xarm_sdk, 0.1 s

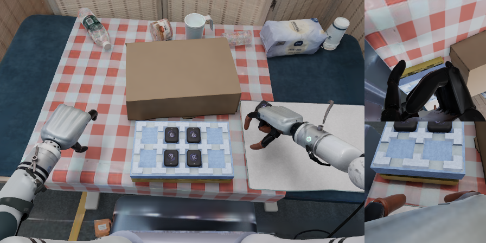R 337 -197 80, -14 63 -76, 99 12 -8, 53, tips -6 86 132, -13 129 157, -17 76 90, -33 82 79, -47 83 64. L 328 260 107, 16 -45 -88, 94 -20 27, 74, tips 30 82 134, 44 144 144, 33 86 79, 49 84 69, 60 88 52. Camera 13 15 723, 50 -2 -87, 0 -100 2
right.set_servo_cartesian([336.6, -197.0, 80.2, -174.1, -40.0, 93.2])
right.set_gripper_position(444)
right.move_thumb(-5.6, 85.9, 132.3)
right.move_index(-12.9, 129.0, 157.1)
right.move_middle(-17.4, 75.9, 90.0)
right.move_ring(-32.5, 82.1, 78.9)
right.move_little(-47.2, 83.1, 64.4)
left.set_servo_cartesian([327.7, 259.9, 107.1, 162.8, 22.9, 71.2])
left.set_gripper_position(642)
left.move_thumb(30.2, 81.9, 134.2)
left.move_index(44.4, 144.1, 143.5)
left.move_middle(32.8, 85.7, 78.9)
left.move_ring(49.4, 84.4, 69.2)
left.move_little(59.6, 88.3, 52.1)

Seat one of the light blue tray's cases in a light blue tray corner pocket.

right.set_servo_cartesian([357.0, -208.6, 81.8, -178.0, -33.9, 102.5])
right.set_gripper_position(423)
left.set_gripper_position(639)
left.move_thumb(30.1, 81.7, 134.5)
left.move_index(44.3, 144.7, 143.5)
